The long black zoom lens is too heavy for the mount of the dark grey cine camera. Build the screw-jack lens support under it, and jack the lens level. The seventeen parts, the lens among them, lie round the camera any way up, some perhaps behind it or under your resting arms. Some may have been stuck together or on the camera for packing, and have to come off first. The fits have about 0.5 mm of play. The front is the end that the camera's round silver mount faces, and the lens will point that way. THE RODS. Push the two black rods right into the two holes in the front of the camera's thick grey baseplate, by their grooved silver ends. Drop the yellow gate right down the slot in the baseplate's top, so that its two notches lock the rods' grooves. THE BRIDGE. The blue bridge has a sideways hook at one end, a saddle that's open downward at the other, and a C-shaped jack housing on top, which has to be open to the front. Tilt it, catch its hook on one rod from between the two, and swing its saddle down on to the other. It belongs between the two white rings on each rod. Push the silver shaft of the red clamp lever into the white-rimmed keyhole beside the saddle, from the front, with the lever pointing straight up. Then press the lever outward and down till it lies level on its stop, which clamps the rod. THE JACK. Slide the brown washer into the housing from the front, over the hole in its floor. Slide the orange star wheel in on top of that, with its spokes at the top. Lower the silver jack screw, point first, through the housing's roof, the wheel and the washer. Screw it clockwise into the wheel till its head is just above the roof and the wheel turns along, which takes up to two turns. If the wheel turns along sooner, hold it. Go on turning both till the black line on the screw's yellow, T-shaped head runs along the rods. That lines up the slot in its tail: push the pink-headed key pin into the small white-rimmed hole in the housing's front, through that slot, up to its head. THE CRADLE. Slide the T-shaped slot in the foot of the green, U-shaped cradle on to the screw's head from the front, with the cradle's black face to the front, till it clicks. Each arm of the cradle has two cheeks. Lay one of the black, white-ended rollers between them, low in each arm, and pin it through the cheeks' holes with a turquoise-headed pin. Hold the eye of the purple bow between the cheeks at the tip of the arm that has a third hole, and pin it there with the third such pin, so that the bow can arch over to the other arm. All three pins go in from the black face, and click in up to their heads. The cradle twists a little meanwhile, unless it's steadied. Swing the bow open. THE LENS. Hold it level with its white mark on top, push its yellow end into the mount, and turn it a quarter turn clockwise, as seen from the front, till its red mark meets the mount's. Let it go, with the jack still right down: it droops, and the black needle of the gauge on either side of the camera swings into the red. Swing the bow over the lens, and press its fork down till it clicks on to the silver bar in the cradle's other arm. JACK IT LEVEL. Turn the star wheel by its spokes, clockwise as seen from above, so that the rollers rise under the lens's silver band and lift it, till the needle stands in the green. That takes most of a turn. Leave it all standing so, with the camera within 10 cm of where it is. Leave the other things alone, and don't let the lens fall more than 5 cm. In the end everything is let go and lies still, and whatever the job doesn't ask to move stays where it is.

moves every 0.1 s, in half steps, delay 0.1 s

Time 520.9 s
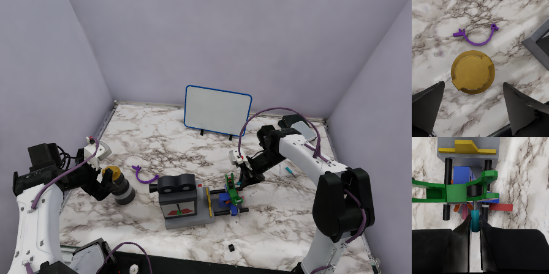C551 R535677337430568479477506597010 L425661337546563563581500441086

R500494506
R500494506
R498496506
R499496504
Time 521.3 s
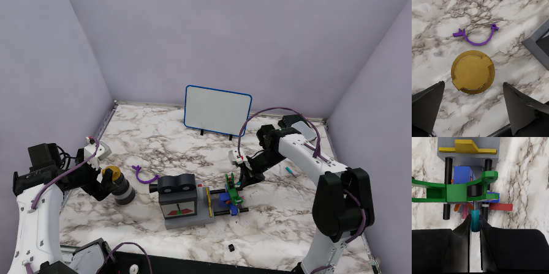C551 R535676337430568479477506597010 L425661337546563563581500441086

R499496504
R499498504
R499498504
R499498504
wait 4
R499498502503500499491
R500498500504500495491
R498498499504500493491
R498498499505500491491
R500498500505500491491
R500498500505500491491
R503498499505502491491
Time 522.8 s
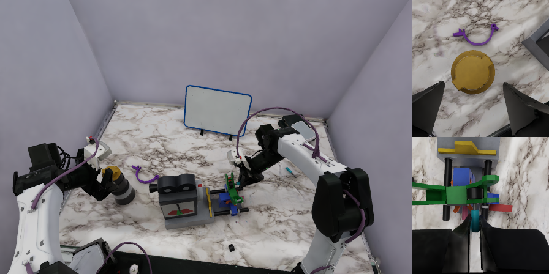C551 R534676337431569479476506597010 L425661337546563563581500441086

R503498499505502491491
R501498498504502493491
R498500499
R496500499
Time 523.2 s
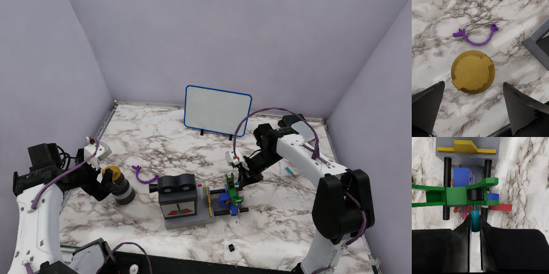C551 R534676337433572480477506597010 L425661337546563563581500441086

R497500497
R496500499
hold
hold
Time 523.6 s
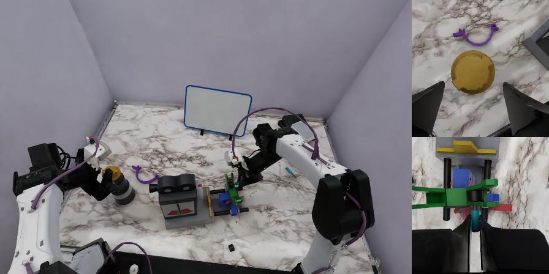C551 R534676337434572480478506597010 L425661337546563563581500441087

hold
R497502497
R492502498
R490502497
R487502496
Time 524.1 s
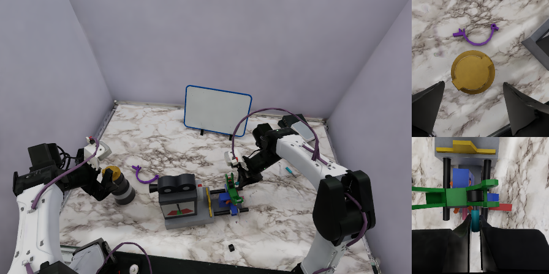C551 R534676337434573481478505597010 L425661337546563563581500441087

R485502495
R483502493499498502491
R485502493
R485502493
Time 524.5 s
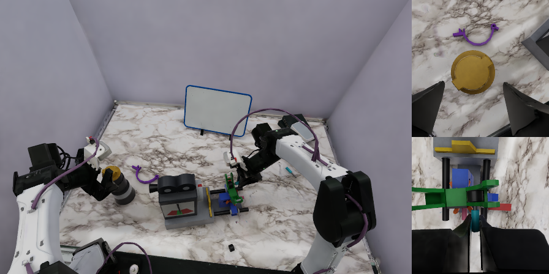C551 R533676337435574482478505597010 L425661337546563563581500441087

R485502493496498505491
R485502493496498505491
R485502493496498505491
R485502493496498505491
R487502494496498505491
R487502494496498505491
R485502493496496505491
R485502493496494505491
R485502493497492503491
R483502493497490503491
R483502495497488503491
R483502495497486501491
R483502493495488503491
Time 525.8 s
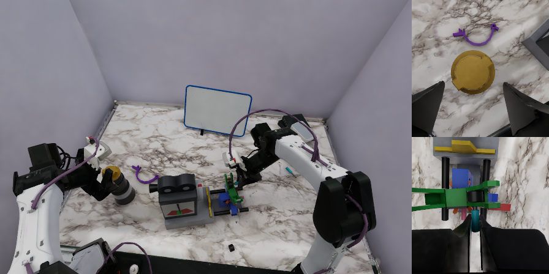C551 R533676337437575482476503597010 L425661337546563563581500441087

R485502493494490505491
R489502495492494504491
R492502498492496504491
R493502496492498504491
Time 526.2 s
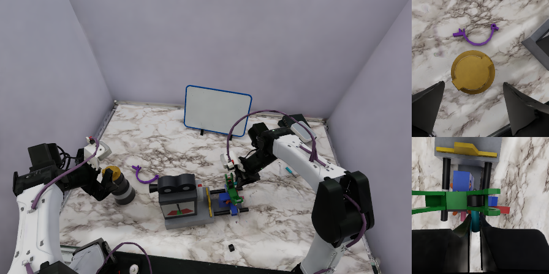C551 R532676337438576480473503596010 L425661337546563563581500441087

R493502496494498505491
R493502496494498505491
R493502496494500505491
R495502496496500505491
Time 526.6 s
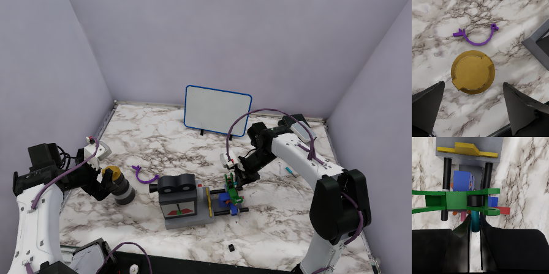C551 R532676337438575478472505596010 L425661337546563563581500441087

R495502496
R495502496
R497502497
R501502498499500502491
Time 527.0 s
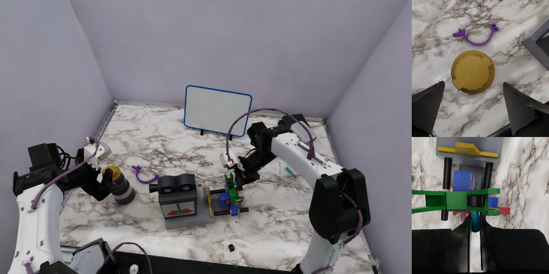C551 R532676337438575478472504596010 L425661337546563563581500441087

R502502501
R506500502500500500491
R506500502500502500514
R506502502500502500514
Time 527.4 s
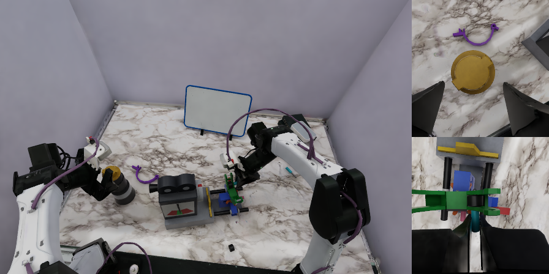C551 R532676337438575478471504596010 L425661337546563563581500441087

R506502502500502500512
R511506504502502494500
R516508503500502492500
R516508503500502492500
